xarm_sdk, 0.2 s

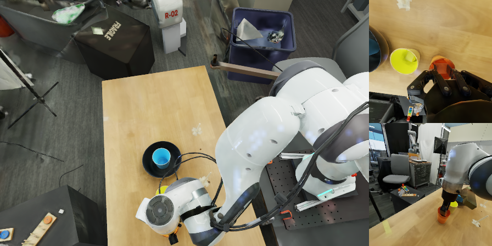R 589 112 76, -1 -1 -100, -27 96 -1, 36. Camera 546 222 1006, -6 -50 -86, -99 11 0
arm.set_servo_cartesian([589.5, 111.9, 76.0, -179.5, -0.9, -164.5])
arm.set_gripper_position(352)

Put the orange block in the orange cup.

arm.set_servo_cartesian([593.3, 113.4, 71.9, -179.9, -0.2, -164.5])
arm.set_gripper_position(4)
